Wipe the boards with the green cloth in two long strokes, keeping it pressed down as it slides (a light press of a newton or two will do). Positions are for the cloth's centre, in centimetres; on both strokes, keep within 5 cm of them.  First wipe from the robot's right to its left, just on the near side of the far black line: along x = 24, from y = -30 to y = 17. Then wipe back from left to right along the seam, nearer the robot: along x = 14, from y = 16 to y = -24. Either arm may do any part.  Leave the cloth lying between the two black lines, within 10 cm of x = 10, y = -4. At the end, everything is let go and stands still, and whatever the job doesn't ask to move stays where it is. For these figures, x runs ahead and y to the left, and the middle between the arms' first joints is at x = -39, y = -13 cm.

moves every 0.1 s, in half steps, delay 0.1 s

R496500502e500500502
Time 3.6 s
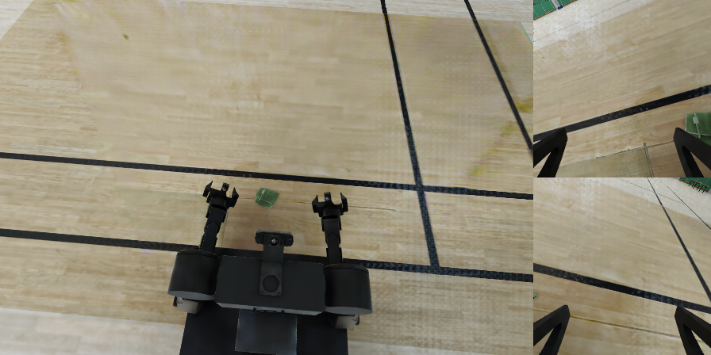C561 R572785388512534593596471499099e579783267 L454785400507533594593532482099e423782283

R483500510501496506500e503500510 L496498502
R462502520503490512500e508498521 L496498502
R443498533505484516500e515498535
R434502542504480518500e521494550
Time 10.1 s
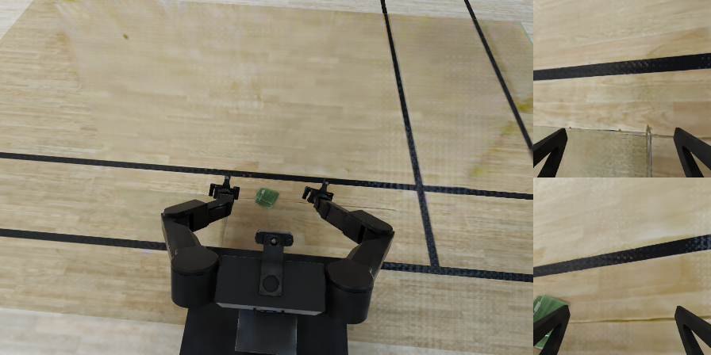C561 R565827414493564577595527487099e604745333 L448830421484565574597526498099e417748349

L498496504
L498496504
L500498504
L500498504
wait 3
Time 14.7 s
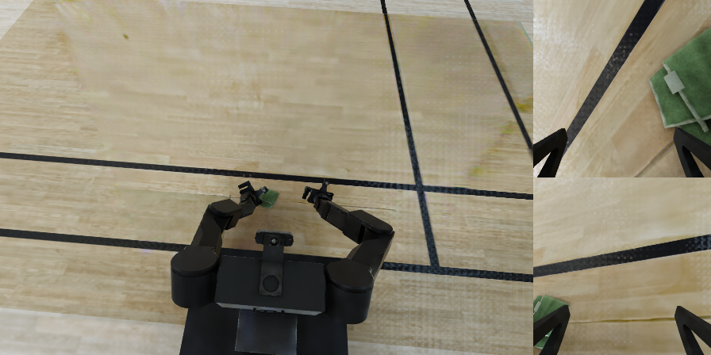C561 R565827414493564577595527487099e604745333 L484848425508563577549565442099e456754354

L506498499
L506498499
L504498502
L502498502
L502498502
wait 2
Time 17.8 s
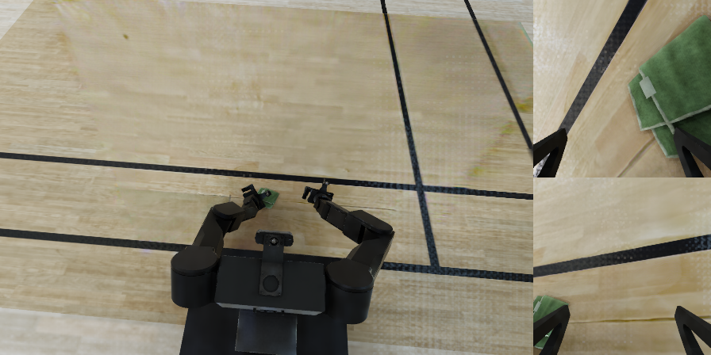C561 R565827414493564577595527487099e604745333 L489851421511564576549563440099e459756352

L493514493
L492510497
L492508497
L491508495
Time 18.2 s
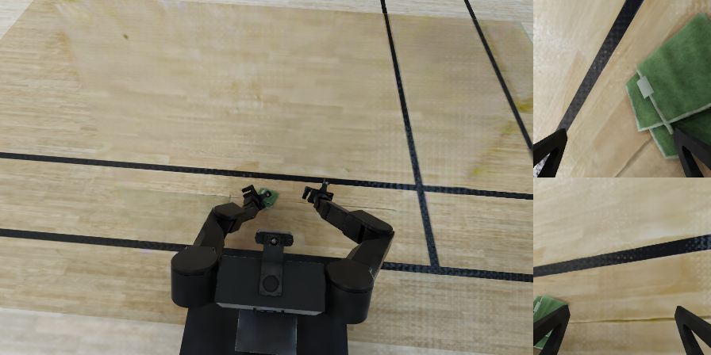C561 R565827414493564577595527487099e604745333 L489852421511564576548564440099e460757352

L491508495
L491508495
L493508495
L493506495
L495506494
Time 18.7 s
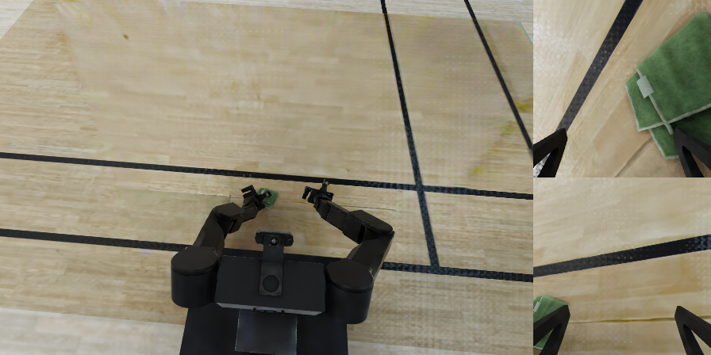C561 R565827414493564577595527487099e604745333 L488852421511564576548564440099e460757352

L496506496
L498504496
L496504496
L498504496
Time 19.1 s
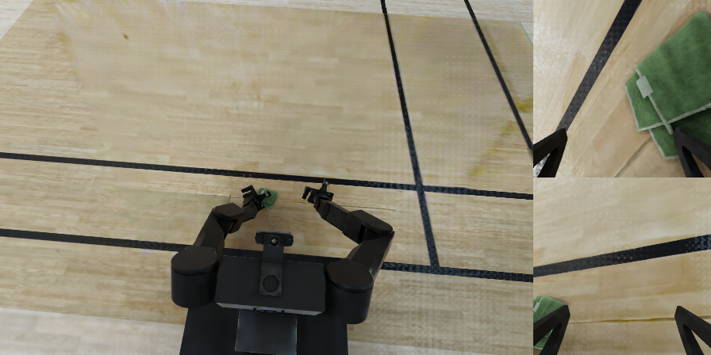C561 R565827414493564577595527487099e604745333 L488852421511564576548564440099e460757352

L502502496
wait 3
L500502498
L500504500
L502504498
L502506496498498498500
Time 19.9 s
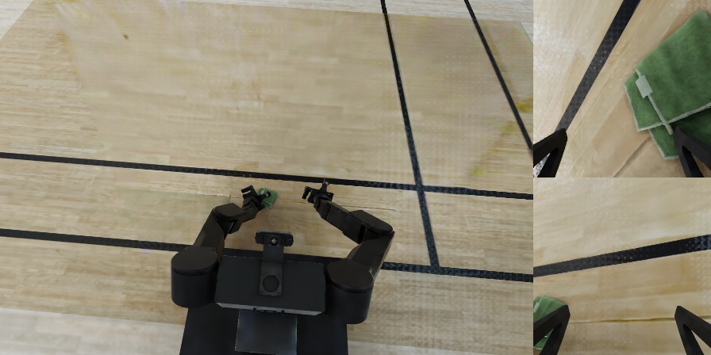C561 R565827414493564577595527487099e604745333 L488852421511564576548564440099e460757351

L507506493495496494500
L511506489495492490500
L518508482493488485500
L524510478492484481500
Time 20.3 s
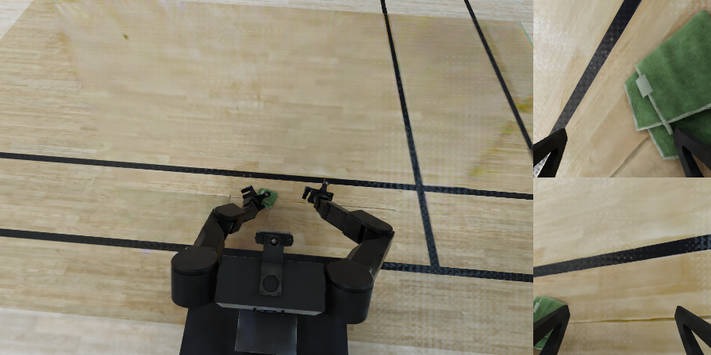C561 R565827414493564577595527487099e604745333 L487853421510564576552562441099e460757351

L532510475492486481500
L541512468490488479500
L549512463490488477500
L553510463490488477500
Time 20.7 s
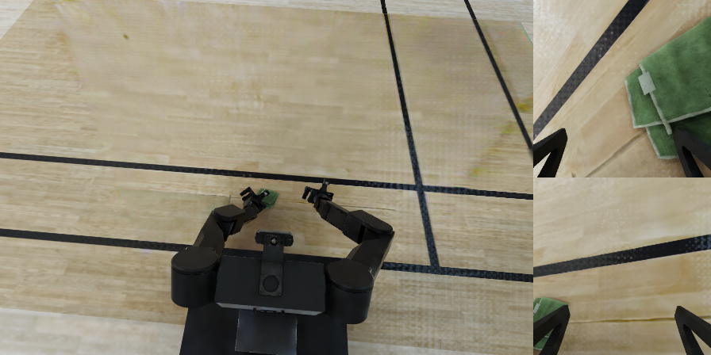C561 R565827414493564577595527487099e604745333 L488854418507566574566553446099e459758350

L551510465490488479500
L551510465490488479500
L549510463490488479500
L547512462490488479500
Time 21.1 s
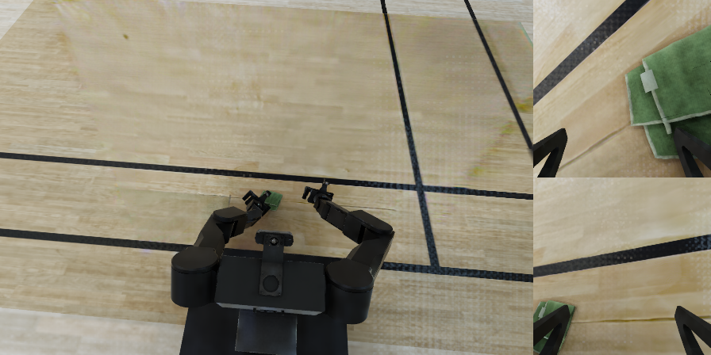C561 R565827414493564577595527487099e604745333 L493856414507569572576543451099e459760349

L545510464490486479500
L543510466490488481500
L539508470493494485500
L534506475495494486500
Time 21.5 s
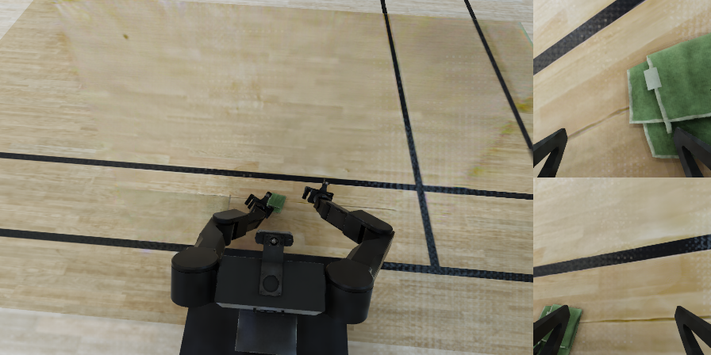C561 R565827414493564577595527487099e604745333 L496857411508571570583534456099e459761348

L530506477493492489500
L530506475493492489500
L532504477493494487500
L530504477495496488500
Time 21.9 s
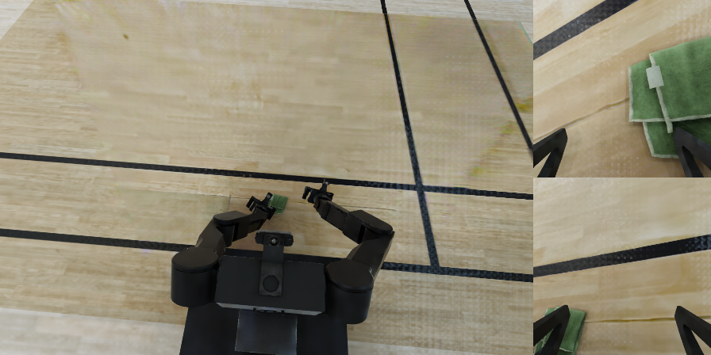C561 R565827414493564577595527487099e604745333 L499858408508573568587527460099e459762347

L524502480495496490500
L521502486495496492500
L517500490497498494500
L510498495
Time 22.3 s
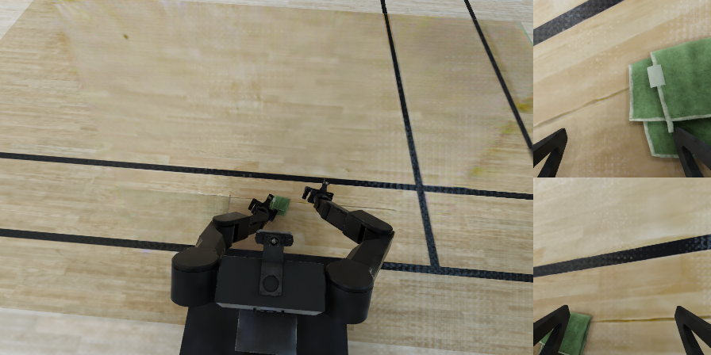C561 R565827414493564577595527487099e604745333 L501859405510574567589524460099e459763346

L512498497
L510498497
L510498497
L510498497
L510498499
L508498499
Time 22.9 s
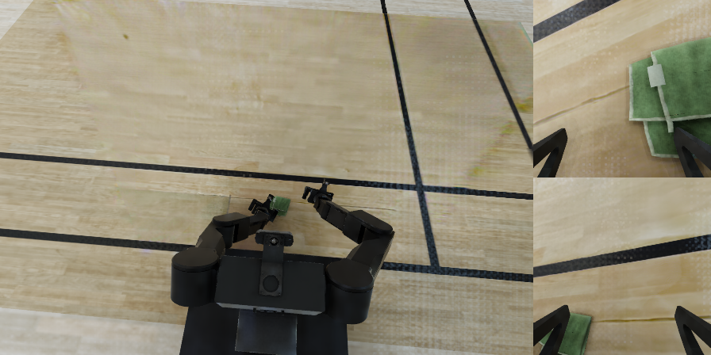C561 R565827414493564577595527487099e604745333 L501859405510574566589523461099e459763346

L504498502
hold
L498498504
L498498504
L498498504
L498498504
L498498502
L498498502
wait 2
L501496506
L503492510
L503488514502500500500
L506484518
L510480521504500498500
L513476527506500497500
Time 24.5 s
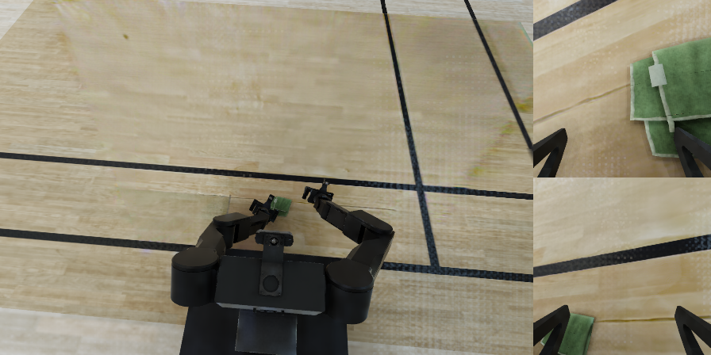C561 R565827414493564577595527487099e604745333 L502859404511575566589522461099e460763346

L517468535508500497500
L518460543508500497500
R490502503500500504500 L517456549510500497500
R480506506 L515452553510500497500
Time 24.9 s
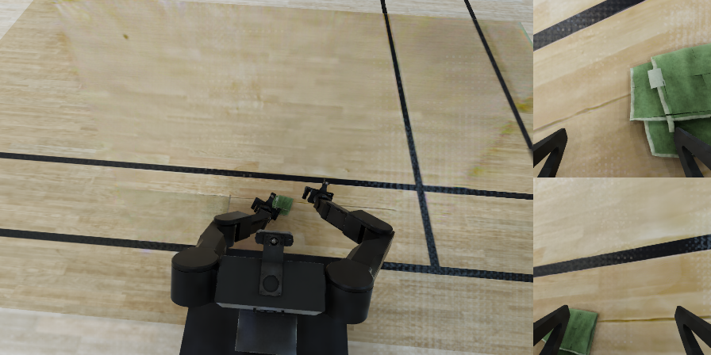C561 R565827414493563577595527487099e603745333 L505855408512573568590521461099e461762347

R455512510499500510500 L519452550510500497500
R425520511499500516500 L521450550510500497500
R428516509499500514500 L516460541508500497500
R432520502497500514500 L496464539508498497500
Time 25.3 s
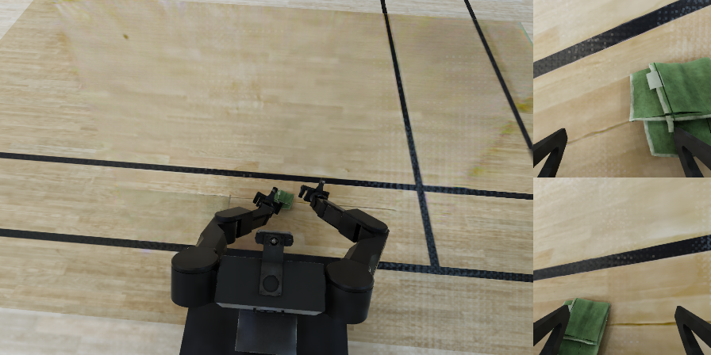C561 R556827417488562578594533488099e599747335 L508849414514570570590521462099e461759349

R435530496495502514500 L478464540506494499500
R453530494497502510500 L481466536506494499500
R437528492497500512500 L456460546506492499500
R437528494495500514500 L436458548506488499500
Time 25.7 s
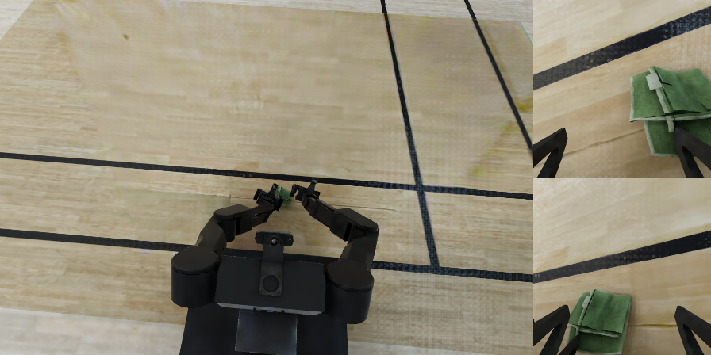C561 R547830418484562577591539488099e592750337 L507845417513569572591520465099e459758351

R441528493495502512500 L436460546508488501500
R437528490495502512500 L433464538506490501500
R433530488495502514500 L434468526504490502500
R443528487495502512500 L442472521504492500500
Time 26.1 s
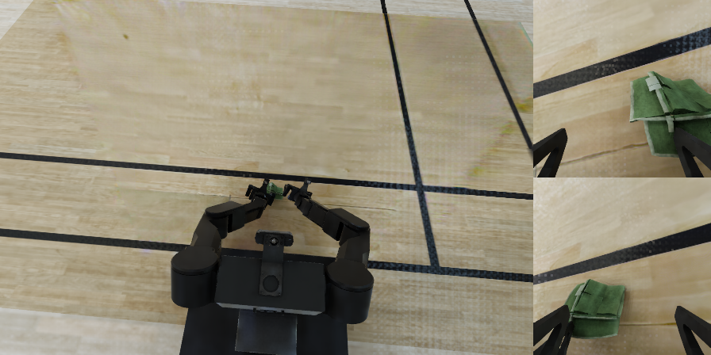C561 R536833419479561577588546487099e585753338 L495842421507567574594521472099e450756352

R438528486493500513500 L430472525504490502500
R436528486493502513500 L426468523504488504500
R443528487495502511500 L438468520504490502500
R434528480495500512500 L434468520504490502500
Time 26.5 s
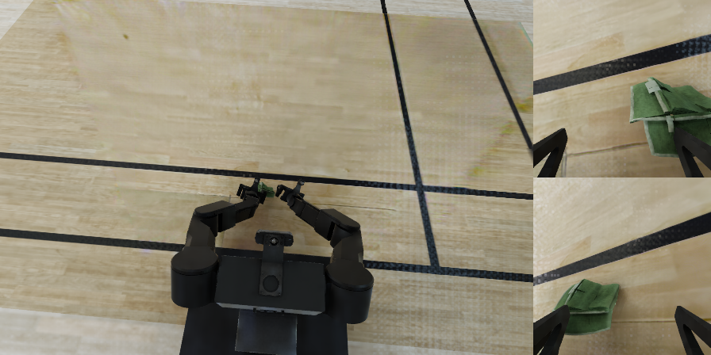C561 R525836418475561575584552487099e577756339 L482840422500567574595523479099e441755352

R438530480493502515500 L431468516504488502500
R446530481493502513500 L435470516504490502500
R442530479493502511500 L429470513504490502500
R440530477491502513500 L426470509504488502500
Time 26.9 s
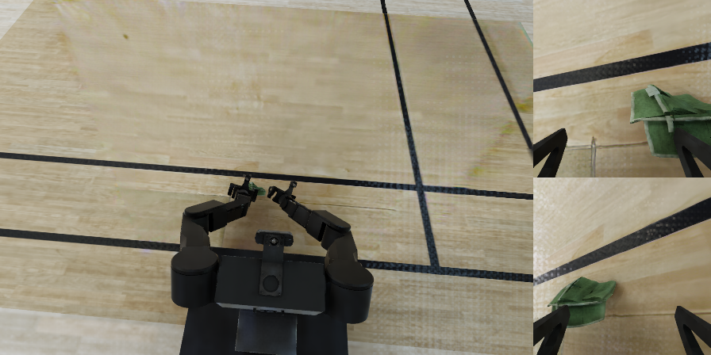C561 R516839417470560574581557486099e569758339 L470837423494566575596525486099e432753352

R444528477491502511500 L432474506502490502500
R456524478495502509500 L430476502502490502500
R472520482495502507500 L432476500502490502500
R480520482494502505500 L436478500502490502500
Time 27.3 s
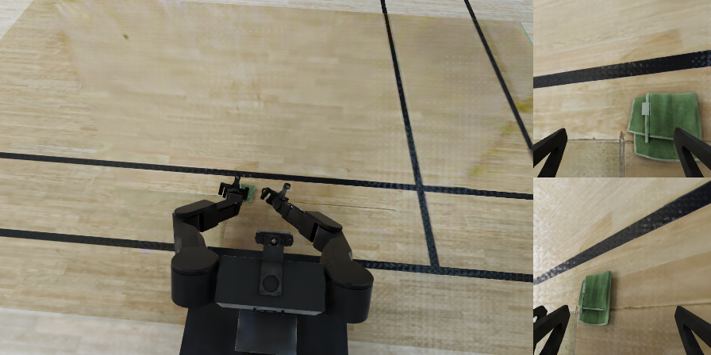C561 R508841416467560573578561484099e563760339 L457832423488565575596526493099e424751350

R485516485496502504500 L456486498500492502500
R478520474494500505500 L467490495500494502500
R477526466494498503500 L469490495500496500500
R475526464494498503500 L463492493500494502500
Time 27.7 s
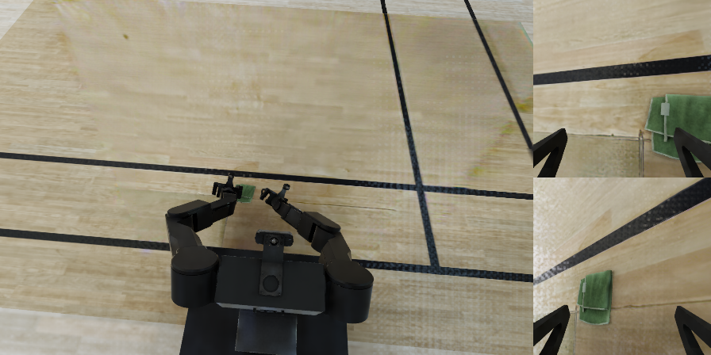C561 R507842415467561572577561484099e562760339 L452831422485565574597526496099e419750349

R477522470494498503500 L464492497500494502500
R478518474 L482496500
R480518474496498500500 L494496501
R479522470494498501500 L494498501
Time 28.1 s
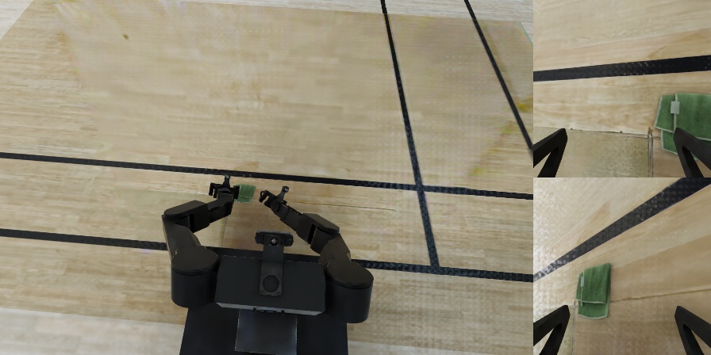C561 R506844413467561572577562483099e562761338 L448830422483565574596527499099e417749349

R479520472494498503500 L494498503
R477518472 L492498501
R477520470496496500500 L492498501
R477518472496496500500 L494498501
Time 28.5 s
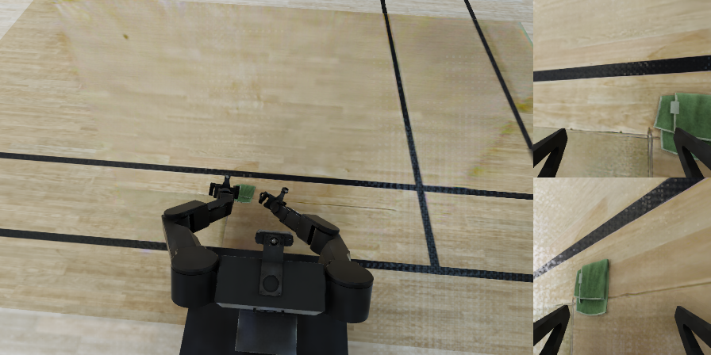C561 R506845411466562571577561482099e561762337 L447830422483565574596527499099e417749348

R478516474 L496498502
R480514476
R480514476
R480514478
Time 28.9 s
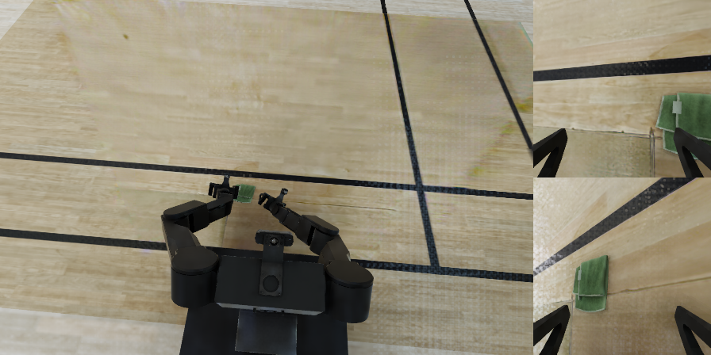C561 R505846410466563570577561483099e561762337 L447830422482565574596527499099e416749348

R480512480
R480512480
R487510485
R495504492
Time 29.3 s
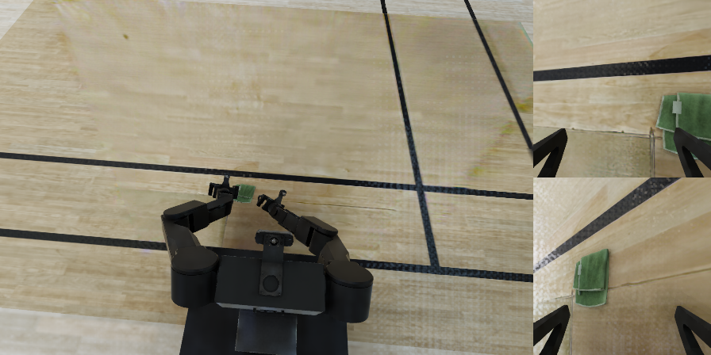C561 R502848407465563569577561483099e560763336 L447830422482565574596527499099e416749348

hold
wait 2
R497490510 L500504502500502504500
R494480521502500502500 L500506504501504506500
R488460539508500503500 L503514510499512512500
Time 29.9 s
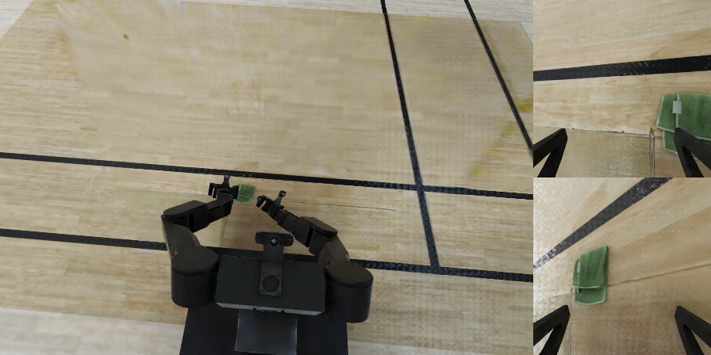C561 R503848407465564569577561482099e560763337 L447830422482565574596527499099e417749349

R483444554511500505500 L499522516499516516500
R495440553510500501500 L502520524502518520500
R514448541510500497500 L505518528502518520500
R535448527510498495500 L504518526500518520500
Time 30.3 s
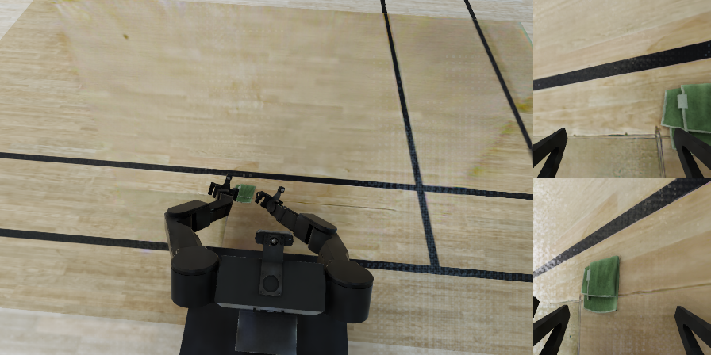C561 R501842412465561571578562486099e562761338 L447835423484565575592537488099e421749350

R557446529509498491500 L502518526502516520500
R571444534511500491500 L500516526502516518500
R567448534511500491500 L502516524502516518500
R540462520507498493500 L502506520503510514500
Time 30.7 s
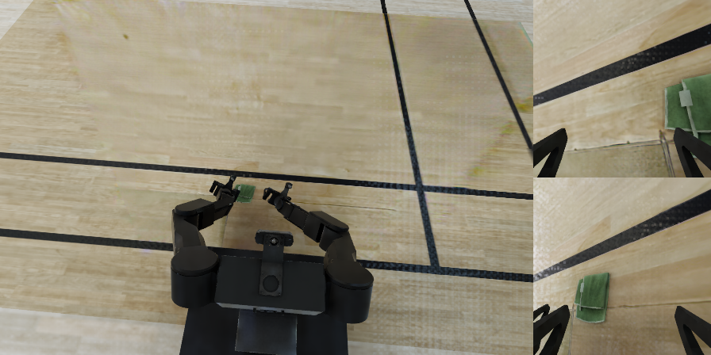C561 R513837415470561574581557487099e571759339 L448840426485564575587545479099e426750352

R546470516505498491500 L502506520503510512500
R556468519507498489500 L508508521501514514500
R556468521507500491500 L506506520501512514500
R566470520505502491500 L506506522503512512500
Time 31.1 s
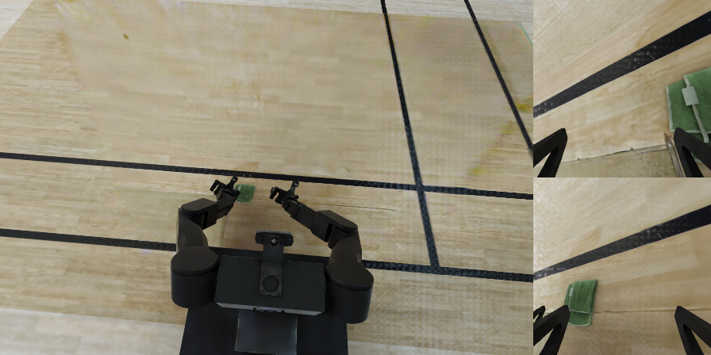C561 R525834416475561575586550488099e579756338 L448843428486563576581551472099e432751353

R562470514505500489500 L504508522501514512500
R551470513505500491500 L502506518501510512500
R560472515505500491500 L501500516503508510500
R561470510505500489500 L503498514503506508500
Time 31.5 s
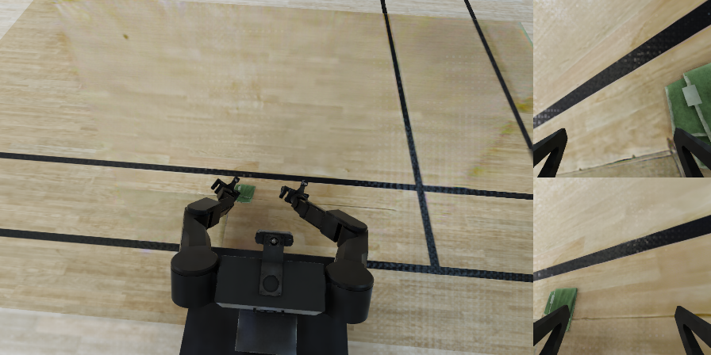C561 R536833416480562576589544487099e587753337 L448845430487563577577555467099e436752354

R555470511505500489500 L505498512503506506500
R559470511503500490500 L512506501500506504500
R559470507503500490500 L515512491498506504500
R551470507503500492500 L517514488498506502500
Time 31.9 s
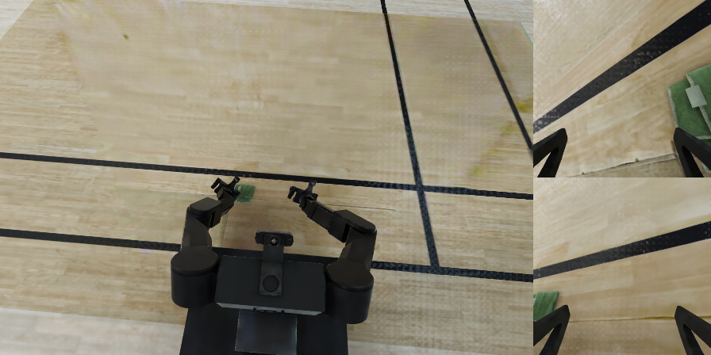C561 R548831415485563576592537487099e594750335 L448845431487562577575557467099e438753354

R553474505503500492500 L515512489
R543474504503500492500 L513516485
R539474504503500494500 L515518485
R533474507503498494500 L515516487496504502500
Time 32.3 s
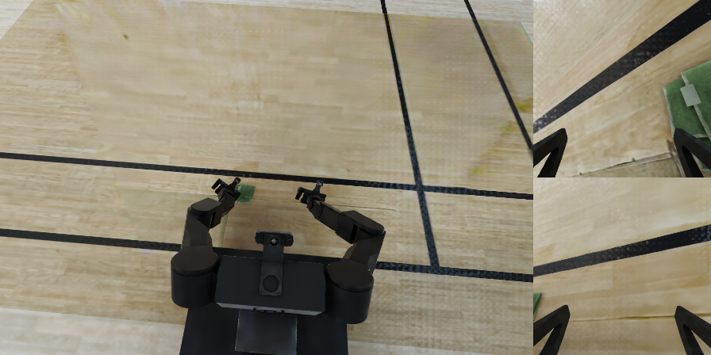C561 R557831414490564576594532486099e599748334 L449846430488563577575557466099e439753354

R523476510 L511510491
R517476510504500498500 L507508493
R515478511 L509508493
R515478509502500498500 L509508491
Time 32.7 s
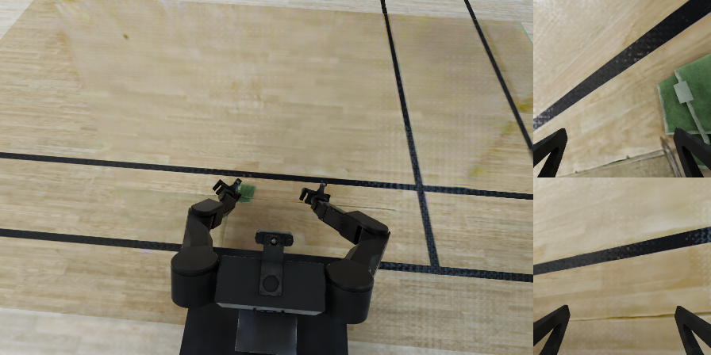C561 R562830413492564576595529486099e602747333 L450847429488563576575556465099e439754353

R517478508 L509510491
R515476509504498498500 L511512489
R511476511 L511512489
R507480511 L511512489
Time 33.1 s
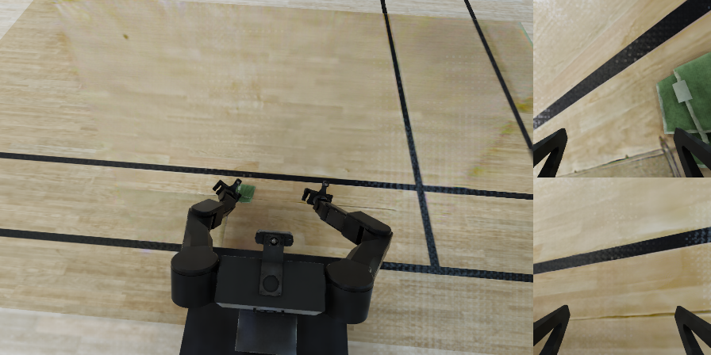C561 R565829412493565576595527485099e603746332 L450848428488564576575556465099e439754353

R501480514 L511510491498506502500
R499480514 L507510491498506502500
R501480514 L505508493
R501480514 L505506493
